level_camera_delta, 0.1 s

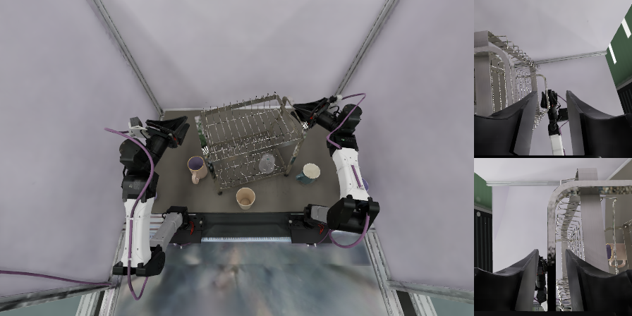R 215 553 523, -69 0 72, 0 100 0, 37. L -197 485 411, 35 -5 94, 11 -99 -10, 40. Camera 965, -3 87 49, 100 3 0

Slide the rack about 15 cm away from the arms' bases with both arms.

R500500500500500500499 L490517503499498491499
